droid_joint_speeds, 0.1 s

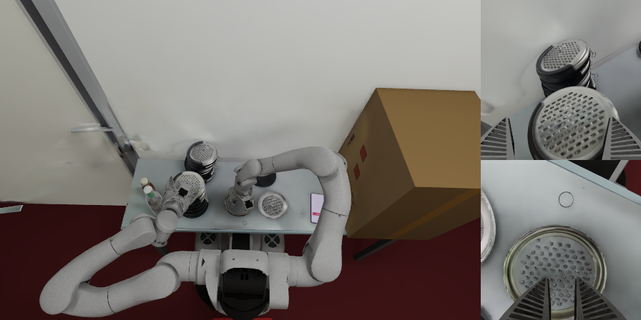R joints 40 -13 -133 -115 -7 19 40, 387 26 43, 13 8 -99, -42 91 2, 31. L joints 160 68 -94 -167 -124 54 56, 368 264 221, 78 1 -62, -30 -87 -38, 119. Camera -152 25 1295, 53 0 -85, 4 -100 3

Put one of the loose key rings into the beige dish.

[0.06, 0.02, 0.02, -0.31, 0.75, -0.69, 0.04, 0.73, 0.00, 0.00, 0.00, 0.00, 0.00, 0.00, 0.00, 0.01]
